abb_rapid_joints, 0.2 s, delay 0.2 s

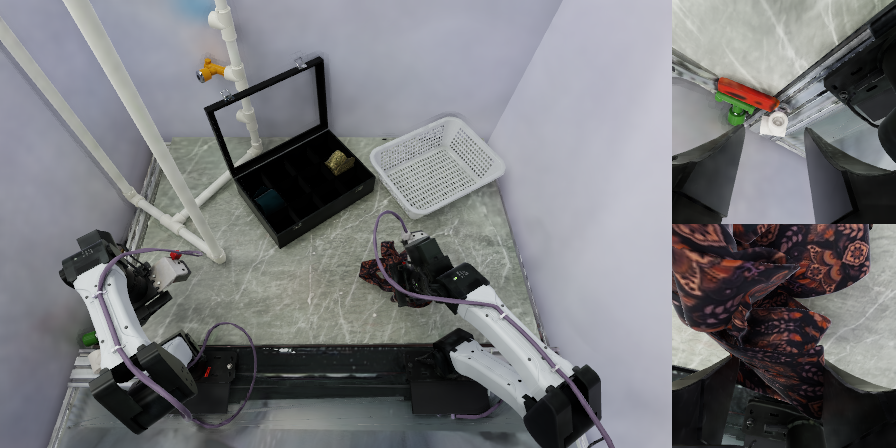R joints 29 50 36 -51 5 14, 158 -225 94, 42 13 -90, 25 -97 -3, 67. L joints 36 58 52 -80 2 85, 99 414 137, 6 1 -100, -75 -65 -6, 54. Camera -156 -20 969, 50 -2 -86, -1 -100 2
T_ROB_R: MoveAbsJ [29.5,49.7,36.3,-50.8,5.3,14.0], vmax, fine, tool0;
T_ROB_R: g_MoveTo 67.0;
T_ROB_L: MoveAbsJ [36.1,58.5,51.9,-80.1,1.5,84.9], vmax, fine, tool0;
T_ROB_L: g_MoveTo 53.9;

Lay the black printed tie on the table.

T_ROB_R: MoveAbsJ [30.1,49.2,35.6,-49.0,8.5,15.6], vmax, fine, tool0;
T_ROB_R: g_MoveTo 27.8;
T_ROB_L: MoveAbsJ [54.0,60.4,45.4,-71.7,-3.3,103.0], vmax, fine, tool0;
T_ROB_L: g_MoveTo 52.8;
